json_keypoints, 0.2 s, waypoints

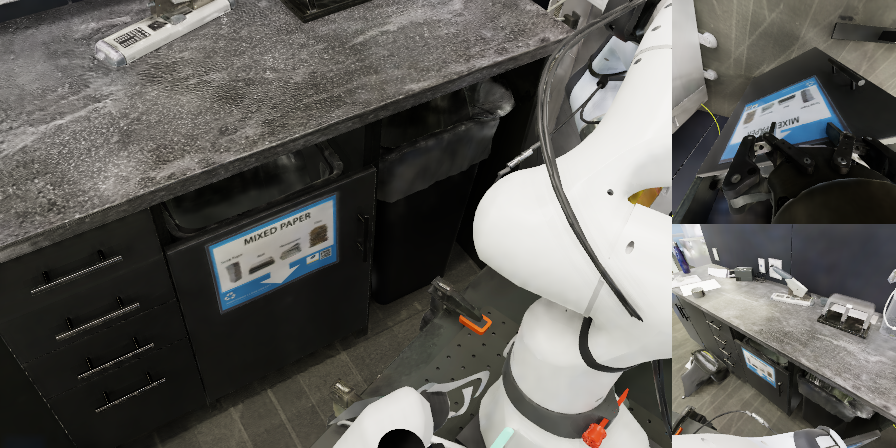R 248 -538 -214, 41 3 -91, -12 99 -1, 88. Camera -95 453 812, 46 -47 -75, -71 -70 0
{"arm": {"points": [199.0, -542.0, -104.2, 254.4, -591.5, -212.8, 241.7, -484.3, -214.4]}}

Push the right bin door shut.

{"arm": {"points": [244.0, -492.3, -101.4, 299.7, -544.9, -208.3, 297.4, -437.0, -208.1]}}
